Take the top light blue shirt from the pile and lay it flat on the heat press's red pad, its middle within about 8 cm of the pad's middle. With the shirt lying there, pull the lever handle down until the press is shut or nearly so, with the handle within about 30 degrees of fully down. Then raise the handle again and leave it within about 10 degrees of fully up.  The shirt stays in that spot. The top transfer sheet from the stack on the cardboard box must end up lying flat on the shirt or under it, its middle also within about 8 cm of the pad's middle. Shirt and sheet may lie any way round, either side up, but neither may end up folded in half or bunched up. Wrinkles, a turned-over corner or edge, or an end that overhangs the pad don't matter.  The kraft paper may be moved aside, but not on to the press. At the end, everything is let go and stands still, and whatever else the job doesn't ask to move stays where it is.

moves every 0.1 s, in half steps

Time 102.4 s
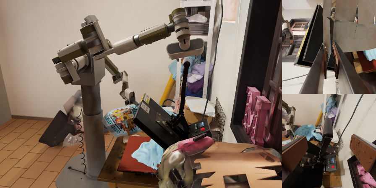C519 R557544518522543588597478486075 L494642596542497409503600498008

L494504472500502502492
L494502472
L496502472
L496502474502502500492
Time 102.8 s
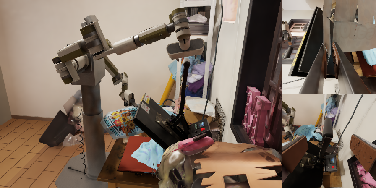C519 R557544518522543588597478486075 L493643590541498409502600499008

L496502474
L496502472
L493502470500502500492
L494502472
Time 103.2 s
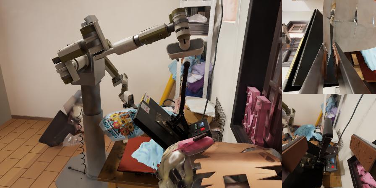C519 R557544518522543588597478486075 L492644585540499408502600499008

L496502472
L496502472500502500492
L496504472
L496502474500502500492
